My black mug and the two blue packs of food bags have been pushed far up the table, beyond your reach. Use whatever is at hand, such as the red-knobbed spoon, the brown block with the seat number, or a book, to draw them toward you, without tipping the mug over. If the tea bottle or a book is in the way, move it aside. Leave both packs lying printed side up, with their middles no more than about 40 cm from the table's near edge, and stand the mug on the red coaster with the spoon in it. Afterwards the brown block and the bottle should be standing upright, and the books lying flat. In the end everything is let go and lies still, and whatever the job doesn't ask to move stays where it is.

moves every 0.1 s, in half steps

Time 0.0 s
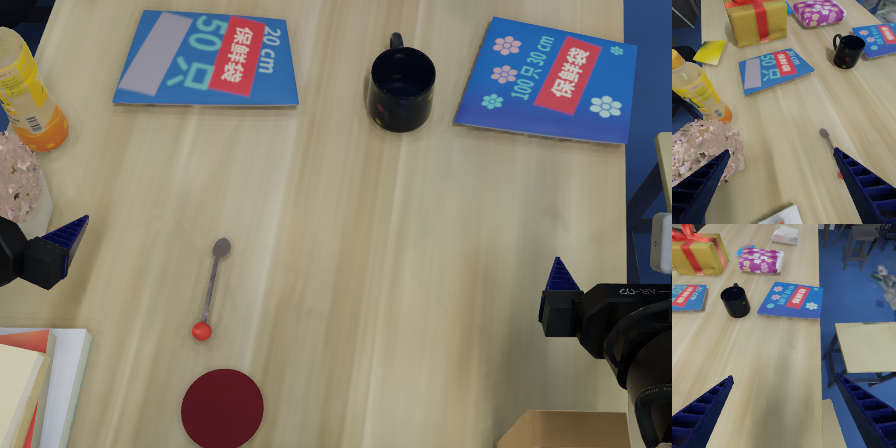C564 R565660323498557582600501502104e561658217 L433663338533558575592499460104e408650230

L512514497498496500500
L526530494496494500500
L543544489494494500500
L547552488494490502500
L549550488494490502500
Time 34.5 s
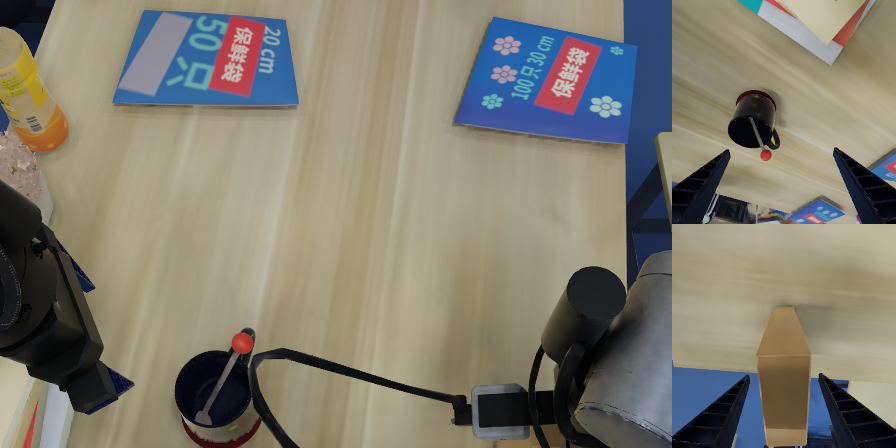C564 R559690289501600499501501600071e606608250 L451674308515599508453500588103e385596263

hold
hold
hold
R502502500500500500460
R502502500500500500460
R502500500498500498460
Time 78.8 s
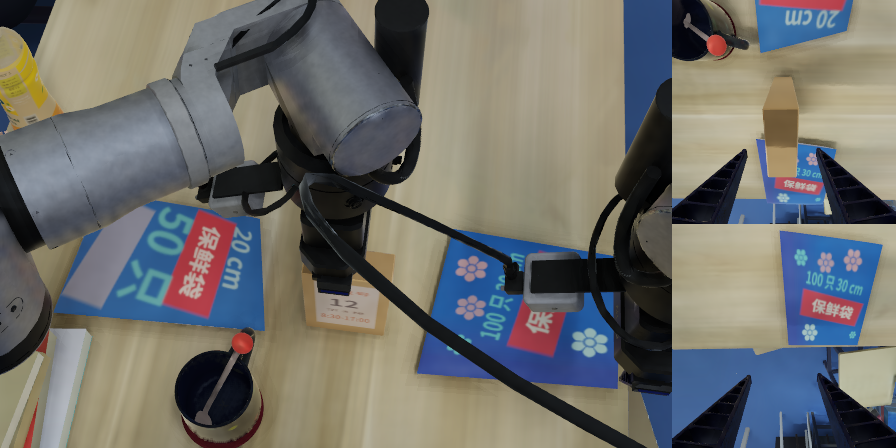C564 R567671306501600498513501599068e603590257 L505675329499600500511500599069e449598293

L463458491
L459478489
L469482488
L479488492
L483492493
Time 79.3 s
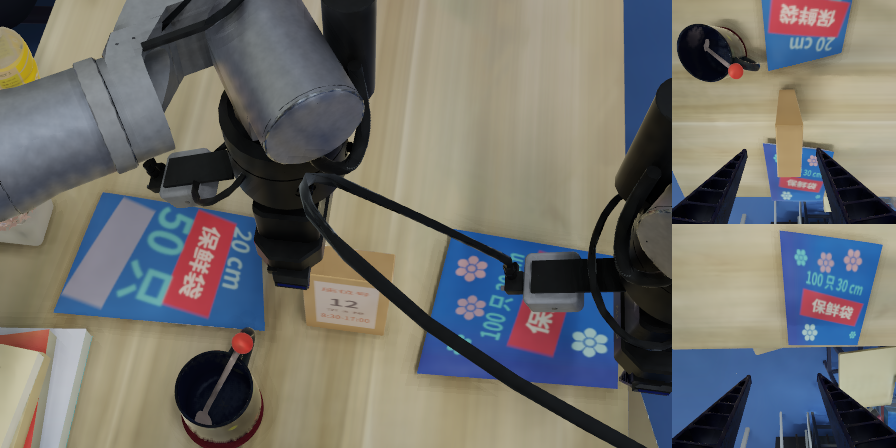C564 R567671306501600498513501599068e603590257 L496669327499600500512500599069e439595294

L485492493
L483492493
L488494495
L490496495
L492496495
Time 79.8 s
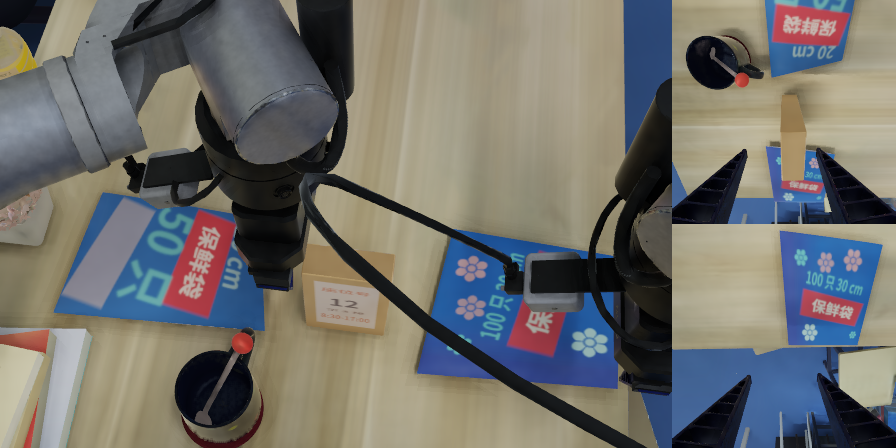C564 R567671306501600498513501599068e603590257 L493668327500600500512500599069e435594293

L492496495
L492496495
L496498496
hold
hold
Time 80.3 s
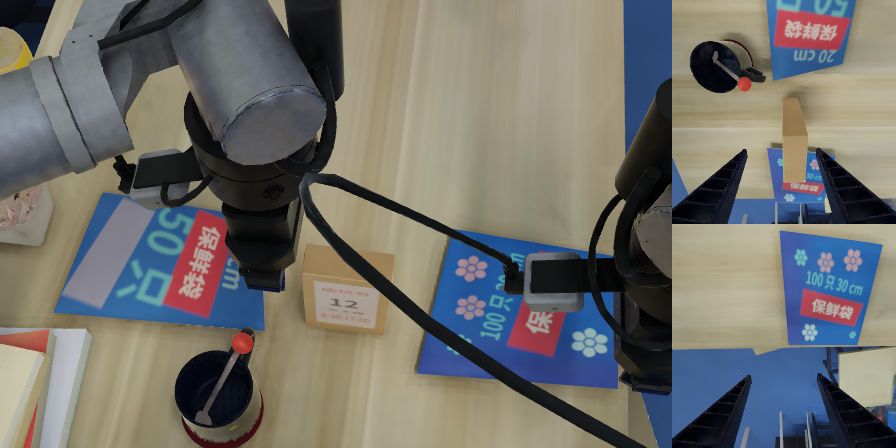C564 R567671306501600498513501599068e603590257 L491667326499600500512500599069e434594293

hold
hold
hold
hold
hold
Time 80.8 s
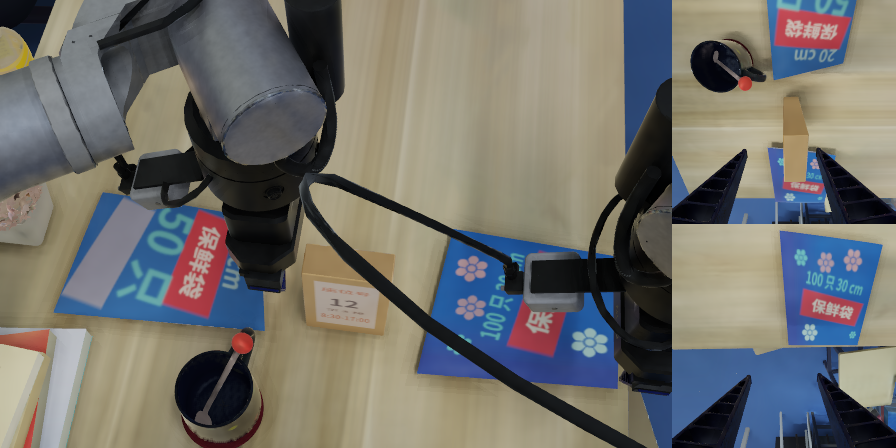C564 R567671306501600498513501599068e603590257 L491667326500600500512500599069e434594293

hold
hold
hold
hold
hold
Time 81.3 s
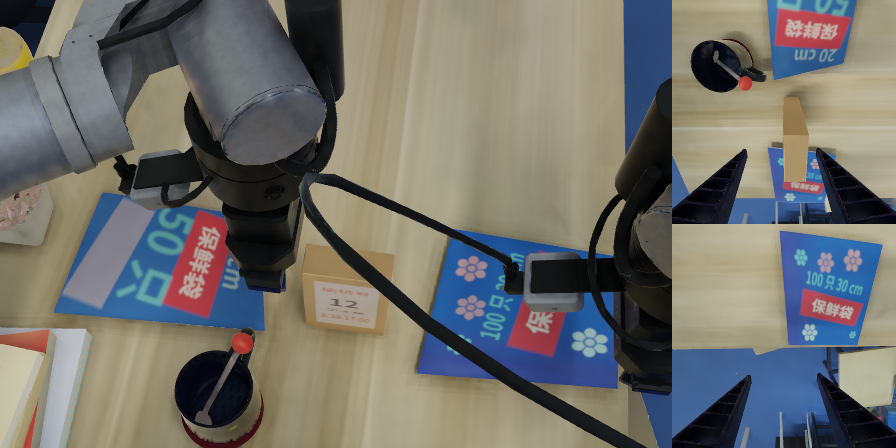C564 R567671306501600498513501599068e603590257 L491667326500600500512500599069e434594293

done
